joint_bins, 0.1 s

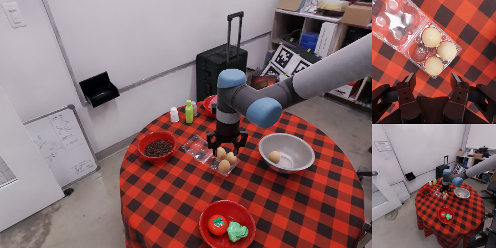R joints -189 -53 99 -136 -90 30, 642 30 116, 0 0 -100, -63 -77 0, 58. Camera 266 503 712, 61 -49 -62, -65 -76 -4

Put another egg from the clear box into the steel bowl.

128 133 129 123 128 128 173
